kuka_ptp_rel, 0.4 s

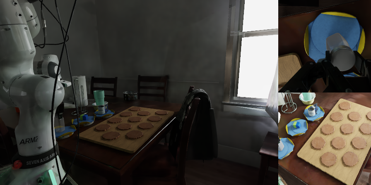R joints 17 -10 47 -153 12 147 52, 194 365 117, 0 0 -100, -4 100 0, 45. Camera -123 -622 437, 69 69 -21, 70 -71 -4

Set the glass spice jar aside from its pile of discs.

PTP_REL {A1 -4.20, A2 7.06, A3 2.00, A4 11.87, A5 -9.13, A6 -6.09, A7 6.04}
GRIP(5.0)
